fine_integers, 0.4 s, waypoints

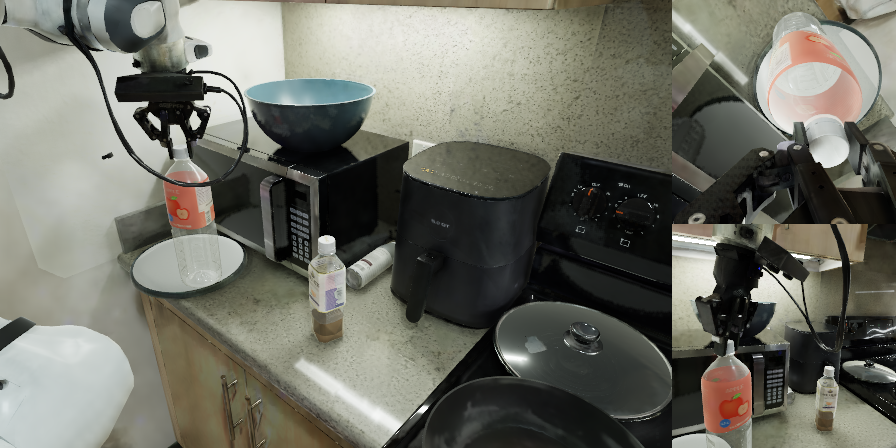R 479 427 330, 14 14 -98, -71 71 0, 32. Camera -13 -332 618, 70 54 -46, 61 -79 0
47931,42733,33027,-11277,27287,1134,3197

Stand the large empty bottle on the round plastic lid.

50732,50145,35534,-12299,26766,1255,2
